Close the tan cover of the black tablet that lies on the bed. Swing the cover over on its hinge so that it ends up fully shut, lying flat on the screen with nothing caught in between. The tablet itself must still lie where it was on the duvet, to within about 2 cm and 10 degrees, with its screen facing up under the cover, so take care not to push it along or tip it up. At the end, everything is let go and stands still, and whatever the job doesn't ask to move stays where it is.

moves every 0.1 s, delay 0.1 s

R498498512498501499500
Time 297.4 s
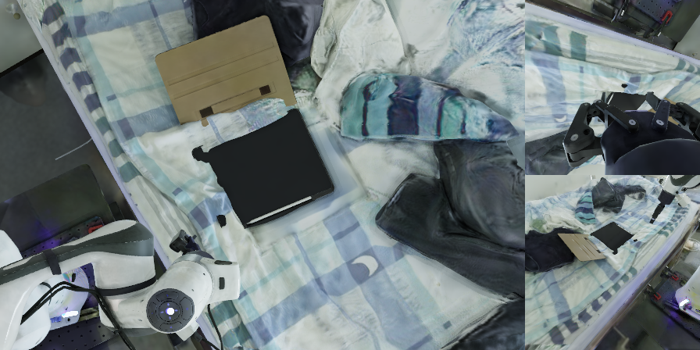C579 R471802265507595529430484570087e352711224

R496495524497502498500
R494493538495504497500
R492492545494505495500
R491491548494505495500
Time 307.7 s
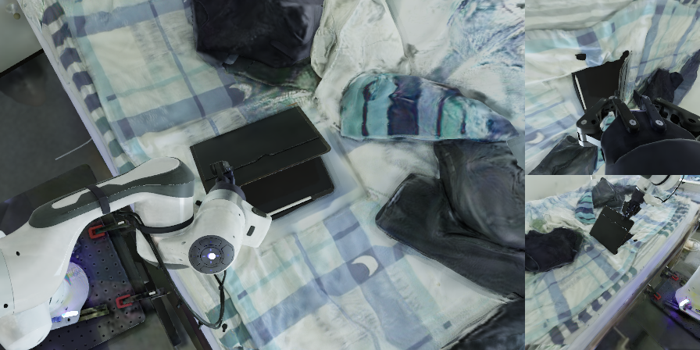C579 R483799304503585552467452581037e372706240

R506531478511500503500
R506534479511500503500
R506535482511500503500
R506536482511500503500
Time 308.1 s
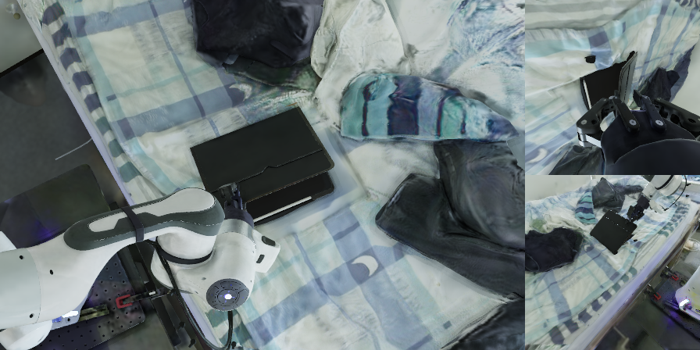C579 R486808297499579561469441575037e379706241

R506530485509501502500
R507526488507501502500
R507522490506501501500
R507519491506501501500
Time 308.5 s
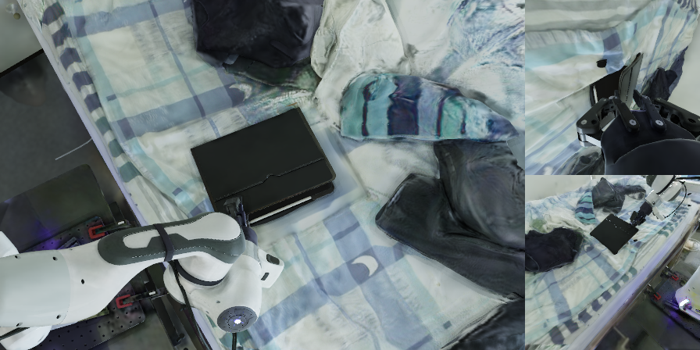C579 R487817292497574567471435570037e386707244

R506517491506501501500
R506515491505501501500
R505510493504501500500
R505508493503501499500
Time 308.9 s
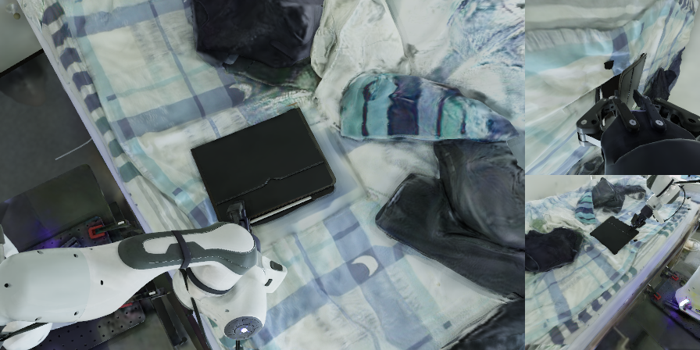C579 R488822291495571570472432567037e391708247

R506506492503502499500
R506506491503502499500
R506507490504502499500
R505507489503502499500
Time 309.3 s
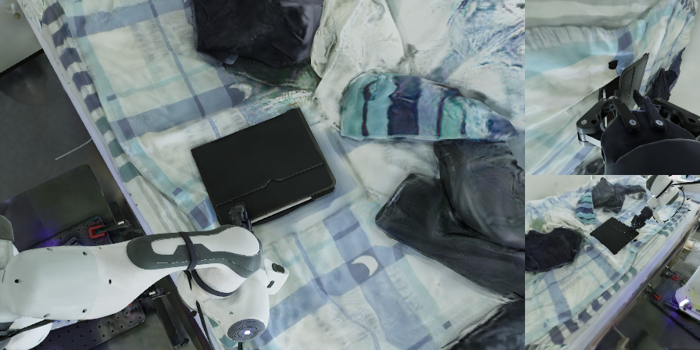C579 R488825290494571571472431567037e394709248

R504506490503502499500
R504503492503502499500
R503501494503502499500
R503500494502502499500
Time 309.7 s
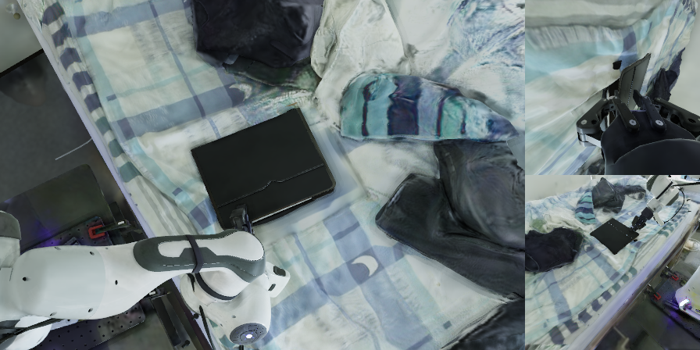C579 R489826289494570571472430566037e396709249

R503500494502502499500
R503500495502502499500
R502500495
R501500497
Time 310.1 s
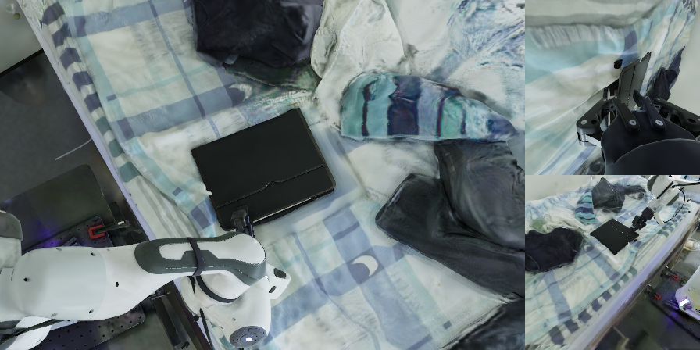C579 R489826288495570572472430566037e396709249

hold
R498500501
R498501502
R498501502
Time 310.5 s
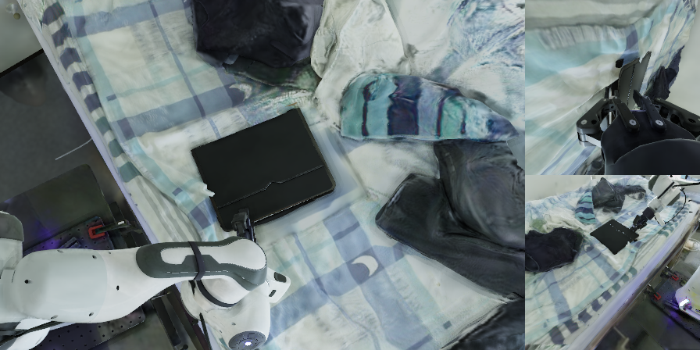C579 R490826287496569573473429565037e396710249

R498501502
R498501502
R498501502
R498501502
R498501502
R498501502
